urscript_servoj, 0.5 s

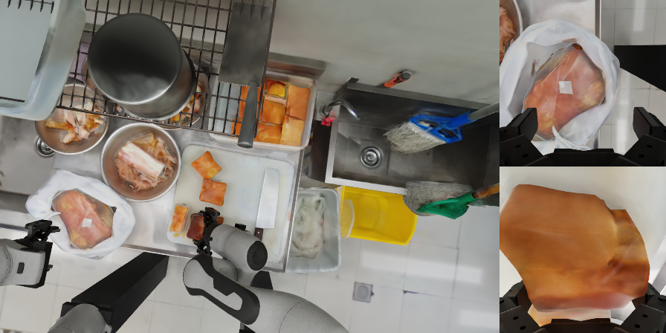R joints -43 38 65 -151 26 180 35, 395 -30 62, 2 59 -81, -100 3 0, 85. L joints -1 -40 0 -154 -1 111 44, 323 297 309, -4 -1 -100, -100 0 4, 85. Camera 562 -169 1118, 6 0 -100, 16 -99 1
servoj([-0.7545, 0.6704, 1.1427, -2.6310, 0.4454, 3.1343, 0.6024]) # right
rq_move(1) # right
servoj([-0.0148, -0.7000, 0.0012, -2.6805, -0.0179, 1.9434, 0.7761]) # left
rq_move(0) # left

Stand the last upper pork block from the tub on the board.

servoj([-0.7469, 0.6892, 1.1267, -2.6259, 0.4410, 3.1407, 0.5832]) # right
